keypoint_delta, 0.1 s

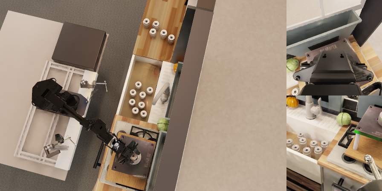R -40 1023 -25, 52 76 -39, -61 1 -79, 29. Camera 1241, 0 98 21, 100 0 0

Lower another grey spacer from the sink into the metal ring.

R498499498484498475520498522
